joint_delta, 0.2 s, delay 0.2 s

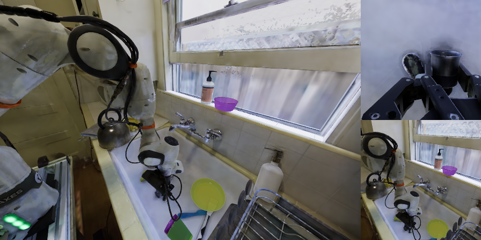R joints -8 54 -3 -124 19 166 -46, 412 -99 -155, -20 7 -98, -26 96 12, 39. Camera 239 -460 499, 58 67 -46, 76 -65 1

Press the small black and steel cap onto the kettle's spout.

R590341521320506595520461
